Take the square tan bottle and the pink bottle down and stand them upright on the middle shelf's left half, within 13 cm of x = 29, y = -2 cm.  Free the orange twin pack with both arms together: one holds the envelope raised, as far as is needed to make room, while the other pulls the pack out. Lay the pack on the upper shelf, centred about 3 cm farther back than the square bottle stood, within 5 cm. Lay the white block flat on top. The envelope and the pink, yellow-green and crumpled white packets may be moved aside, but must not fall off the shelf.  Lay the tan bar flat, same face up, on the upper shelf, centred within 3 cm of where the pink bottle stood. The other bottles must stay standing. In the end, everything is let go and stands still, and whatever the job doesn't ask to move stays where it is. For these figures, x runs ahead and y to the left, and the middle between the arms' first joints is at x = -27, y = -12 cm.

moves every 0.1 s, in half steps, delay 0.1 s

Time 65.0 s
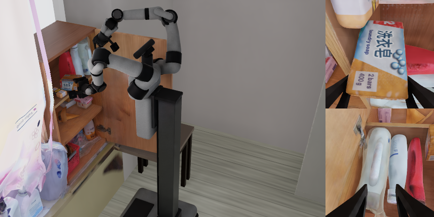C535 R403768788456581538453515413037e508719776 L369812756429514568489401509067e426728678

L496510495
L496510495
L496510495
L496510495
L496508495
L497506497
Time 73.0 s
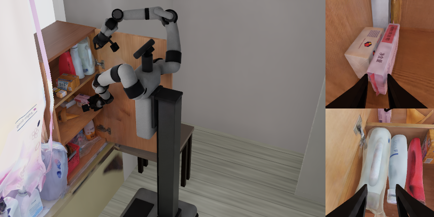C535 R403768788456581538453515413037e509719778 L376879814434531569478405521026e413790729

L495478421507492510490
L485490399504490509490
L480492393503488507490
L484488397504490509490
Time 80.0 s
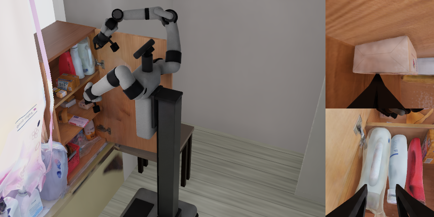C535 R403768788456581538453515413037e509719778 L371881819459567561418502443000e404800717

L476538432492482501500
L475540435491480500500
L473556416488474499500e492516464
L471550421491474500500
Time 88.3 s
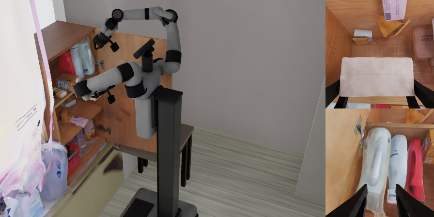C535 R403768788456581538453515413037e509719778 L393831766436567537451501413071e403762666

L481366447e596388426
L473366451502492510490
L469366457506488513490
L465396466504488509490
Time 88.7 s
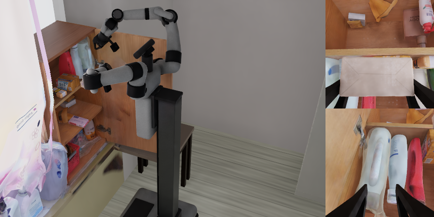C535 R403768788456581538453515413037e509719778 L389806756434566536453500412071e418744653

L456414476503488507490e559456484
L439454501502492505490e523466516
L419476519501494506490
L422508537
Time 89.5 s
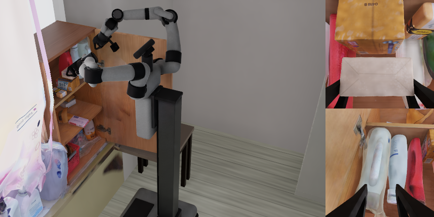C535 R403768788456581538453515413037e509719778 L362794761428562532460500408071e417740658

L485522516
L503526507
L501524506
L498512505
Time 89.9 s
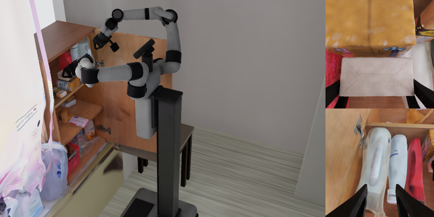C535 R403768788456581538453515413037e509719778 L357798763428562532459499409071e413742662

L500504504
hold
hold
hold
hold
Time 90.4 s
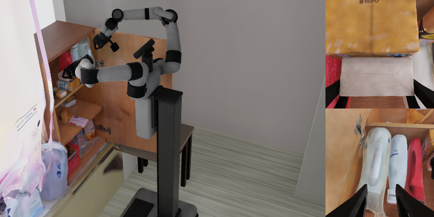C535 R403768788456581538453515413037e509719778 L357799763428562532459499409071e412743662

hold
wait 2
L500500500500500500514
L500500500500500500513
L500500500500500500511
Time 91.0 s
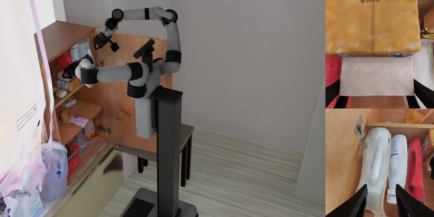C535 R403768788456581538453515413037e509719778 L357799764428562532459500409076e412743663

hold
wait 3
L524494489
L546486479
L561478466
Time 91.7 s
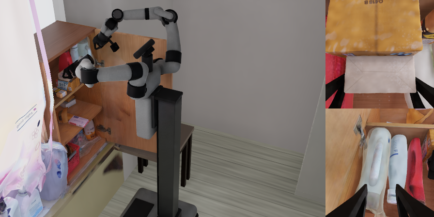C535 R403768788456581538453515413037e509719778 L360798764429562533457500410082e414742661

L556478453
L561478442498496501505
L567476435498496501505
L570472431501496502507
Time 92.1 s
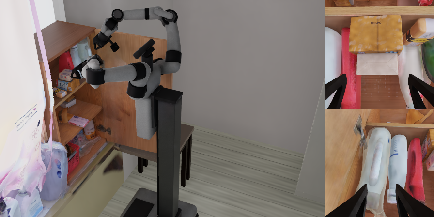C535 R403768788456581538453515413037e509719778 L376794755429562534456500410086e425738652

L571474428e604482440
L540484453e575486466
L510484482
L496492500
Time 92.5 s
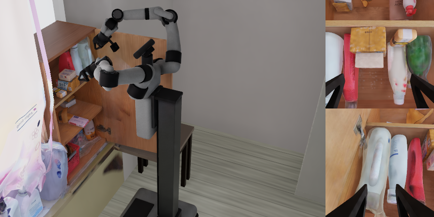C535 R403768788456581538453515413037e509719778 L385791746428561533458500409089e438736644

L497500497
hold
hold
hold
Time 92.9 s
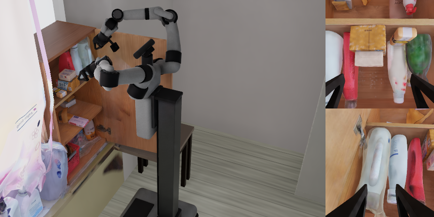C535 R403768788456581538453515413037e509719778 L385791746428561533459500409089e438736644

hold
hold
hold
hold
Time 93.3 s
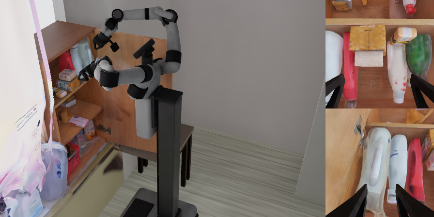C535 R403768788456581538453515413037e509719778 L385791746428561533459500409089e438736644

hold
hold
hold
hold
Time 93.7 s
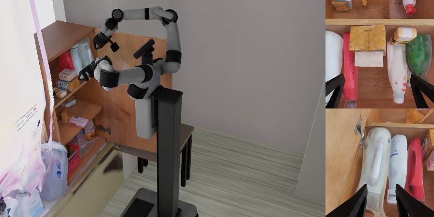C535 R403768788456581538453515413037e509719778 L385791746428561533459500409089e438736644

done
